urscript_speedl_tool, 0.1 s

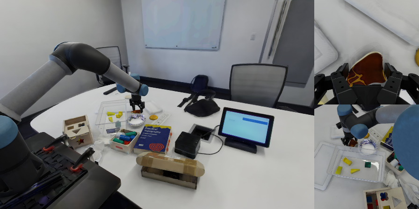R -180 618 1079, -1 100 0, 86 1 -52, 66. Camera 656, -2 47 88, 100 3 0

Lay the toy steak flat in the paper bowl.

speedl(in_tool([-0.023, 0.013, -0.145, 0.00, 0.00, 0.47]), a=5)
rq_move(176)
